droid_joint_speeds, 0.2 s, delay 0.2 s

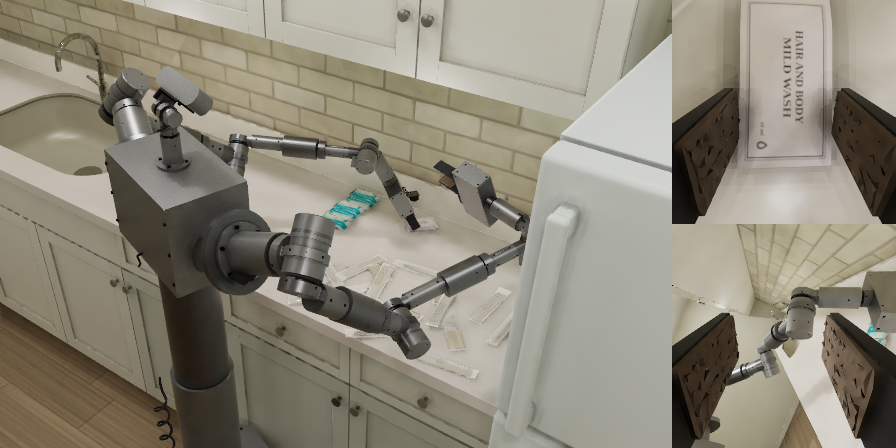R joints 142 -98 -49 -56 80 101 -12, 591 -141 342, 2 100 1, 42 0 -91, 43. L joints 24 103 -60 -43 -30 63 -23, 711 87 30, 42 -20 -88, -43 -90 0, 46. Camera -553 -1268 1275, 48 67 -56, 81 -59 0

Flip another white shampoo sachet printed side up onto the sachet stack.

[0.00, 0.00, 0.00, 0.00, 0.00, 0.00, 0.00, 0.46, -0.01, 0.00, 0.00, 0.01, 0.00, 0.00, 0.00, 0.22]
